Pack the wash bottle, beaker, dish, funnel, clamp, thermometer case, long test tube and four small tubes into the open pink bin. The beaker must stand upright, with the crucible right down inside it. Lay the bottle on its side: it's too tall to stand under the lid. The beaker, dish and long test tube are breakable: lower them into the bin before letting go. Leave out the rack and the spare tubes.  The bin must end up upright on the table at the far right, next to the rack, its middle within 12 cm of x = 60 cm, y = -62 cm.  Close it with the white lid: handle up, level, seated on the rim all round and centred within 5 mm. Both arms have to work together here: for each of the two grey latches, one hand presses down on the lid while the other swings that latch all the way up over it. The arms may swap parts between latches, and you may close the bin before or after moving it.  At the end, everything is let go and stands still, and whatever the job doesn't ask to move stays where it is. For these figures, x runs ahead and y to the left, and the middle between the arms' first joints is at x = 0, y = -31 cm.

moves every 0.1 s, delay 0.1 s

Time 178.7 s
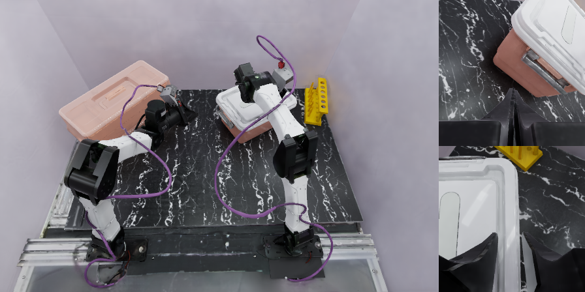C557 R557672412574547548553502415029 L481689410562519576568439459000

R481490515500477502500 L518511479487502473500
R478478520503473504500 L518510478487502473500
R476470525506471505500 L518509478488502473500
R474472526506470504500 L517509479488502473500
R473478526504470503500 L515508480488501473500
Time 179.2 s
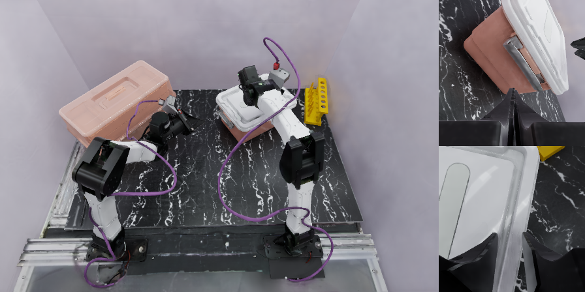C557 R554677414559555559572497431029 L487694405567511574545416472000

R472480526503469503500 L514510484488501473500
R471480526503469503500 L512512488488500473500
R471479524503468502500 L510515494488500473500
R471477522503468502500 L508518498487499474500
R472482521504470502500 L510517505489499475500
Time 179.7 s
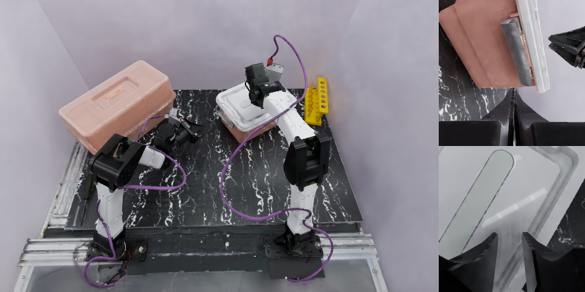C557 R548679421535563570590498457029 L494700401570502572517402487000

R472487520504472501500 L513513511491499476500
R477496518506479501472 L518501517496499482500
R481505515507485500472 L519493519500499487500
R485507511508491500483 L513488512502499493500
R487497511509494500500 L506490506503499496500
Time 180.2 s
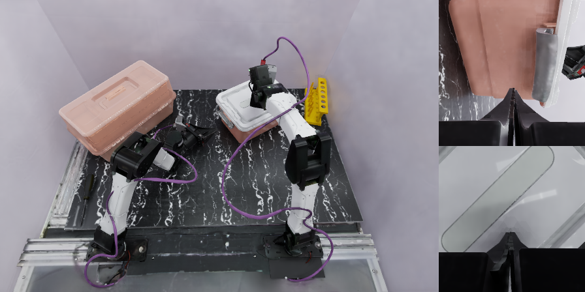C557 R544683423516567573598499479000 L500707407569496572496400499000

R488498509508495500500 L501498500
R489501508506496499500 L499501499
R489504505505496499500 L499501498
R489508503503496499500 L499501498
R489514499502496498500 L499502498
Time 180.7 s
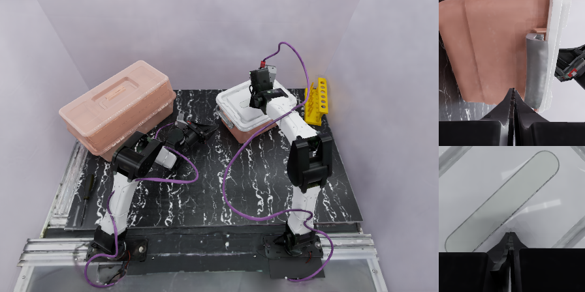C557 R543684425514562578598502481000 L501704408568494573494400497000

R489518497500496498500 L500502498
R490522495499497498500 L500503498
R491522496498497497500 L500503498
R491524495496497497500 L500503498
R490527493495497497500 L499503498
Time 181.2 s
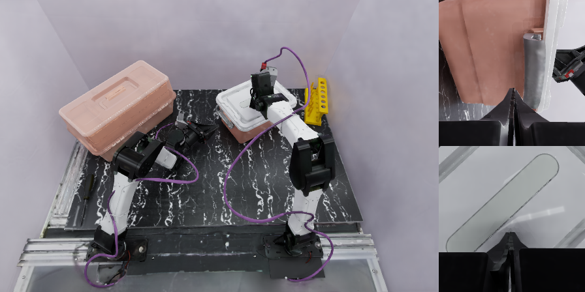C557 R543683424513557581598504481000 L501704408568492573493400496000

R490530492494497497500 L499504498
R490532490494497497500 L499504499
R490535489493497496500
R490536488492497496500
R490536488491497495500
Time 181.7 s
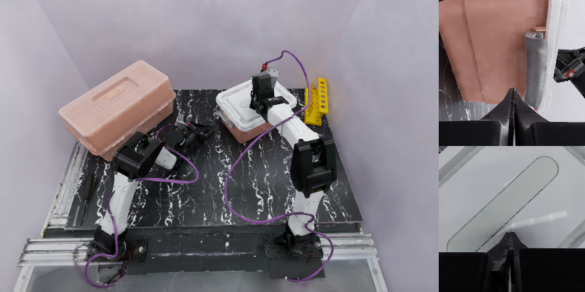C557 R543683425513554583598506481000 L501705408568493573493400497000

R490536489490497495500
R490536489489497495500
R490536488489497495500
R490536488489497495500
R490536488489497495500
R490536488489497495500
R490536488489497495500
R490536488489497495500 L506502505
R490536488489497495500 L512503511
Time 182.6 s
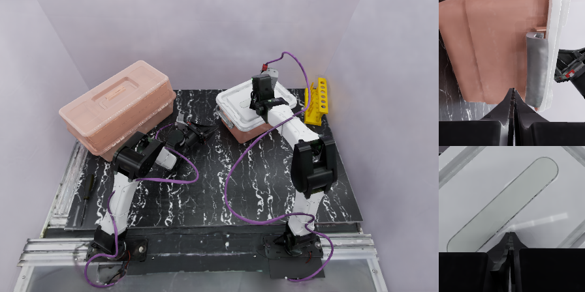C557 R543683425513553584598507481000 L501705408568493573494400496000

R490536488489497495500 L517502517
R490536488489497495500 L521496521
R490536488489497495500 L521491520
R490536488489497495500 L519490519
R490536488489497495500 L513489514
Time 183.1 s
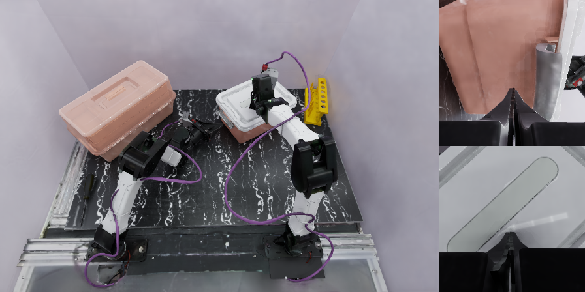C557 R543683425513553584598507481000 L506706412569492572493400496000

R490536488489497495500 L508488510
R490536488489497495500 L504485506
R490536488489497495500 L502478505
R490536488489497495500 L502470504
R490536488489497495500 L501461503
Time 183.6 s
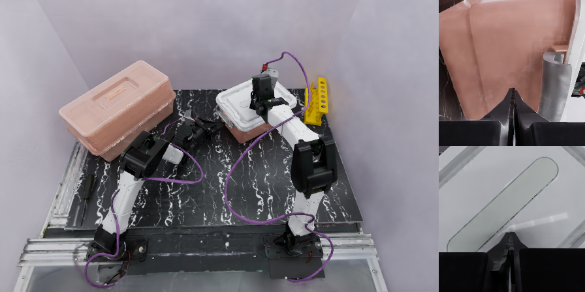C557 R543683425513553584598507481000 L508708414569496573495400499000

R490536488489497495500 L500454503503499497500
R490536488489497495500 L500452502504499497500
R490536488489497495500 L500457502503499497500
R490536488489497495500 L500464502
R490536488489497495500 L500469501
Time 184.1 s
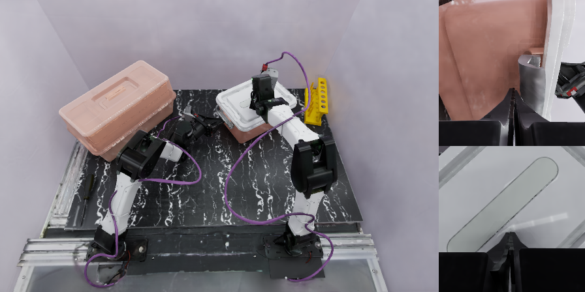C557 R543683425513553584598507481000 L508701415569496573495400499000

R490536488489497495500 L500469501502499498500
R490536488489497495500 L499469501503499497500
R490536488489497495500 L499469501503499497500
R490536488489497495500 L499469501503499497500
R490536488489497495500 L499469501503499497500
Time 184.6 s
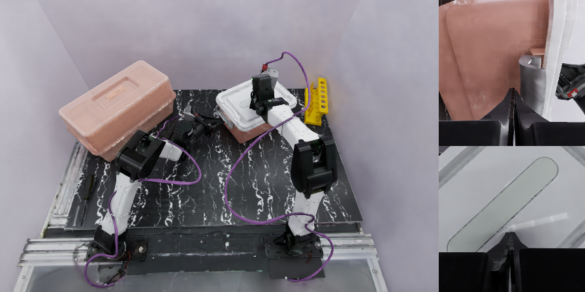C557 R543683425513553584598507481000 L508702415569498573496400501000

R490536488489497495500 L500469501504499497500
R490536488489497495500 L500470501505500496500
R489536488489496495500 L500473500506500495500
R489536488489496495500 L501480500505500496500
R490534489489496496500 L501483500505500496500
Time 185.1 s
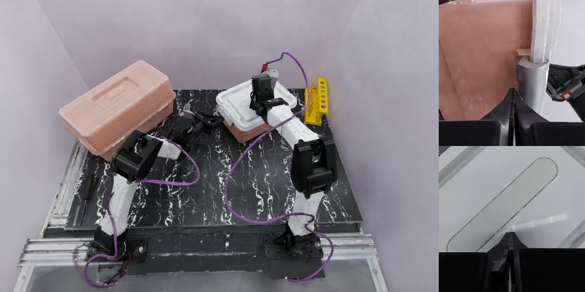C557 R543683425514552584598506480000 L508697415568498573496400501000

R490534489489496496500 L501491500503501498500
R490534489489496496500 L501492500503501497500
R490534489489496496500 L501492500503501497500
R493526492494498498500 L501499500503501497500
R495517495500500500500 L501506500503501498500
R497509497 L499513499503501498500
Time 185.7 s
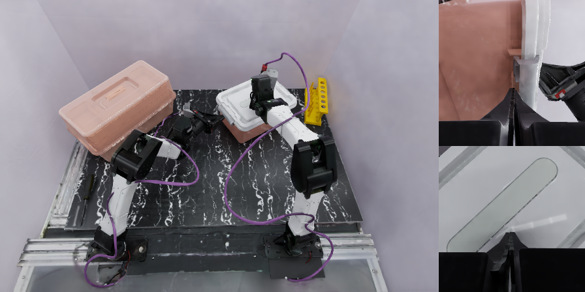C557 R543683425514551585598506480000 L508696415568497574496400500000

R499501500 L498521498503501498500
R498493499496499499500 L491523495
R498484499496499499500 L484526491
R496475500497499500500 L473522483499501502500
R496465503 L464518478498501504500
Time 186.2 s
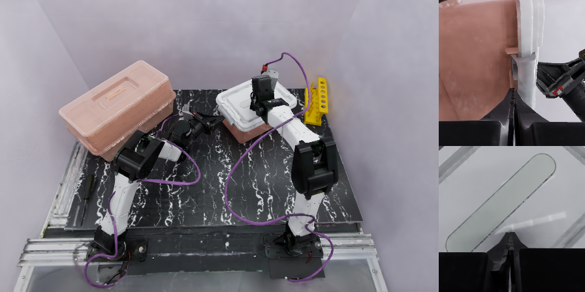C557 R543683423514555583598505480000 L507696413568489573491401493000

R495464507503499501500 L468518484496500506500
R496456510507500501500 L476511488500500513500
R496451511508500501500 L486511489503500520500
R507452505509498507540 L494518490504500528500
R518455500510497512540 L497524494504499532500
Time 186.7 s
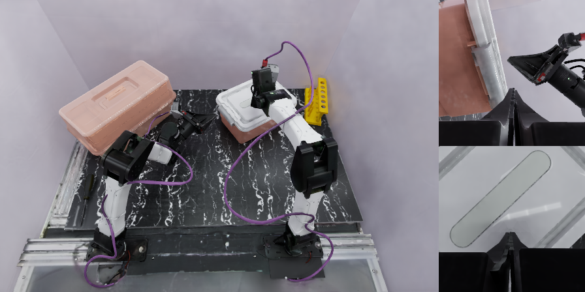C557 R543678421514560579598503481004 L498684407567480571493402479000

R530459492510495517540 L500533499502498533500
R534453486512494520540 L501544501499498533500
R526445487515493520540 L502550503496498531500
R520443488516491521535 L504548502496498531500
R518447489515489520513 L504542502497498530500
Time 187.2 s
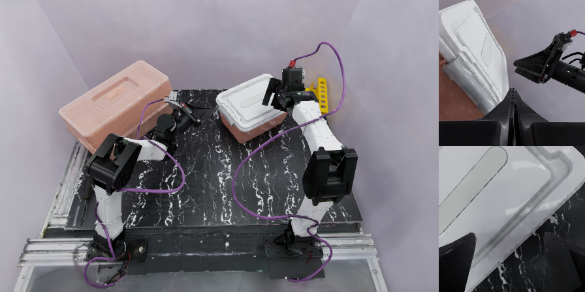C557 R560675415503564577596520480082 L497676406568482571515409462000

R516453490514489519507 L504536502498499528500
R519454489513489519500 L505532501499499528500
R520454486513488519500 L505533501499499528500
R517454486513488517500 L505537501498499528500
R519454485513487518500 L506537502499498529500
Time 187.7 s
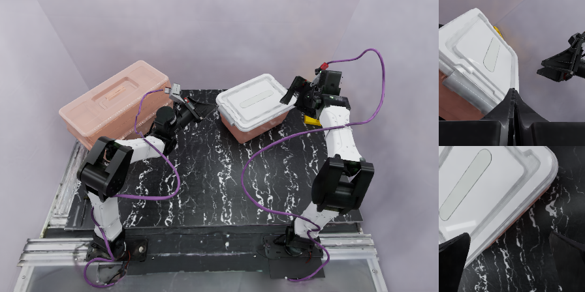C557 R574670409484560578588544484091 L498670406569486571534420451000

R519454485513486519500 L507537503500497530500
R513455489513487515500 L505539504498497528500
R514460501513486516500 L509538506499497529500
R512470512513485518500 L512538509500496531500
R508485528512485519500 L521541513501496532500
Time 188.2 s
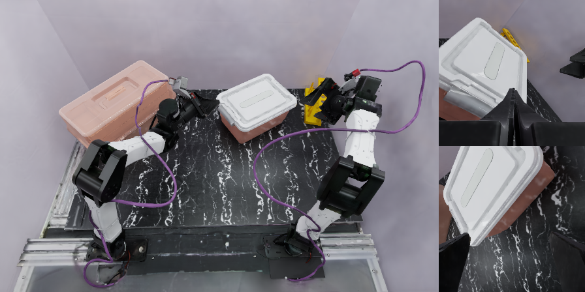C557 R586664402466552578574566488091 L501664406570489571549436441000

R505498535511486519500 L527546515501496532500
R501495538512489516500 L526556517499496531500
R497481531515491508500 L517571518493496528500
R496467522517493502500 L507584516487496525500
R496459515518494497500 L500585513484497521500
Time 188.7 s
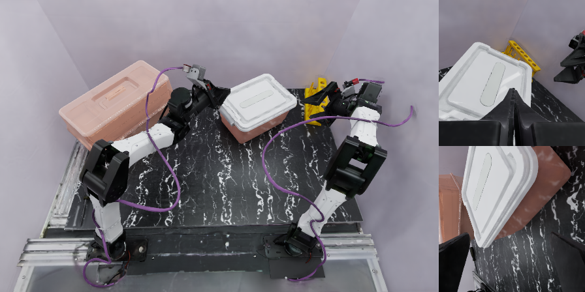C557 R590676410448544573554583489091 L511654409569487571560457433000

R497460514517495495500 L499577510484498518500
R499473524516494500500 L512572515488498520500
R499475524515495499500 L513571514488498519500
R500488533513494504500 L523567518492498522500
R499503537509494509500 L529561515494498523500
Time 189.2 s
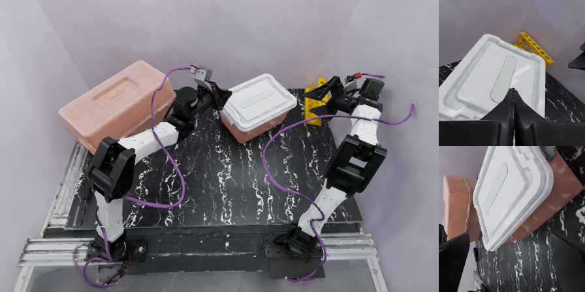C557 R590671414445537575552585497091 L513661413568493573565462435000

R499509544509493512500 L535551518498498524500
R497511547509493514500 L537552519498498525500
R496505543510493512500 L531558518497497525500
R495500543511492512500 L528562519496496526500
R495497543512492512500 L526565518496496526500
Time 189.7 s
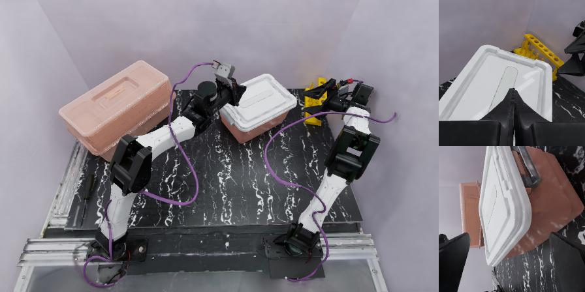C557 R592684428437527573534594496091 L527659419568493573570478433000

R494494536512493510500 L522563515495497524500
R486502524511492507500 L520569513493497524500
R481506513511492504500 L519576513491498525500
R483498508512493500500 L513573511490498522500
R485494505510495498500 L507572506489499520500
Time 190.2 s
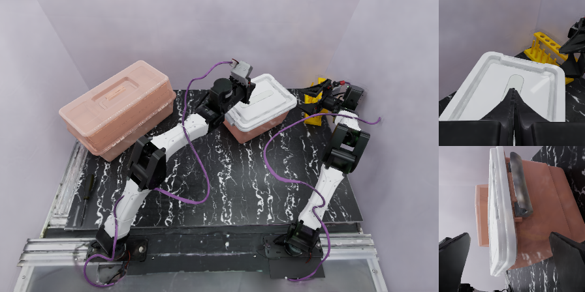C557 R591690438430514570521598501091 L536661425566496575575491434000

R486501506509495498500 L500579502486499519500
R486510507508496498500 L499579501486499517500
R487511506507496498500 L500576501486499516500
R488510505505497498500 L500575501487500515500
R490503503505497498500 L500573500487500515500
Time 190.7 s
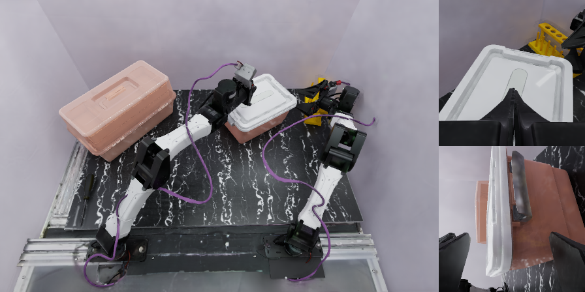C557 R589692439428511569520598506091 L537666426565501576576495435000

R492498503506498497500 L500574499487500515500
R492497503506498497500 L500572499487500515500
R492498503505498497500 L500572499487500515500
R493498502504498498500 L500572499487500514500
R494499502503499498500 L500576498486500515500
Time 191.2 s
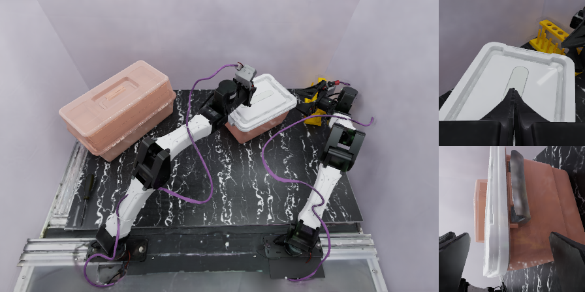C557 R587693439427510568520598508091 L537667426565501576576495435000

R498500501 L500576498486500515500
L499579497487500514500
R502502500 L497574496488501513500
R502501500 L496569495490501511500
R502501500 L496559495493500508500
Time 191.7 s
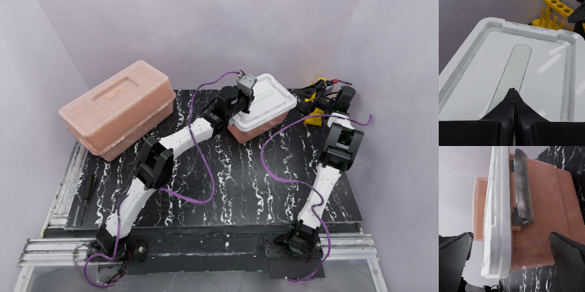C557 R586692440426509567521597511091 L537680425564511576576496436000

L496551496494501506500
L497542496495501506500
L497538496495500506500
L496541495494501507500
L496544495493501507500
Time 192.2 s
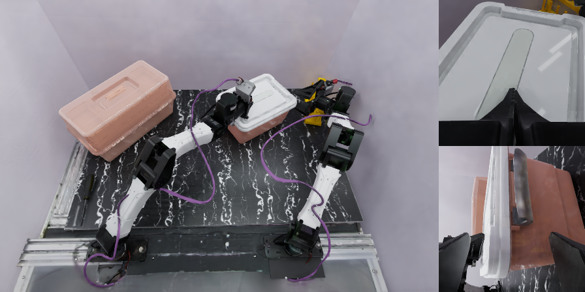C557 R586692440426509567522597511091 L536686425565510576576496436000

L495547494492500508500
L495550494491501509500
L495552494491501510500
L495552494490501511500
L495552493489500511500
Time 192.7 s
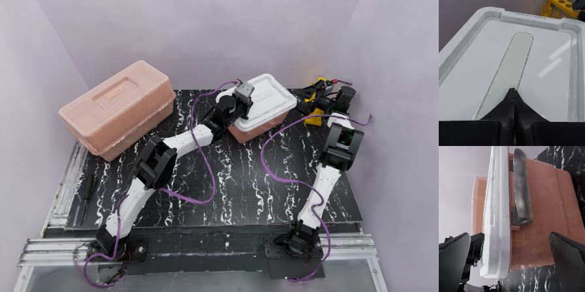C557 R586692440426509567522597511091 L536686425565505576576496435000

L495552493489500511500
L495552494489500511500
L495552494489501512500
L495552494488501512500
L495552494488501512500
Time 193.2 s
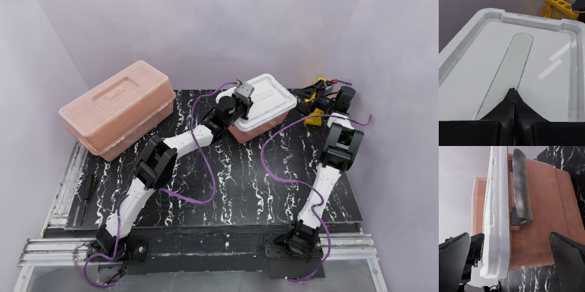C557 R586693440427509567522597511091 L536686425565504576576496435000

L495551494488500511500
L495551494488500511500
L495550494487500511500
L495551494487500511500
L495551494486500511500
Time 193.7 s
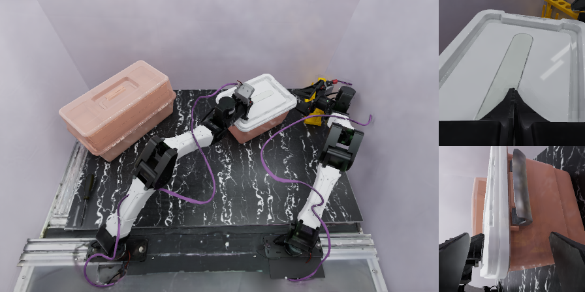C557 R586693440427509567522597510091 L536686425565504576576498435000

R497499504 L494551494486500511500
R493500508500502499500 L494551494486500511500
R491499512500503499500 L495551494486500511500
R487498515500503498500 L495551494486500511500
R482496516500503499500 L494551494486500511500
R479495517499502499500 L494551494486500511500
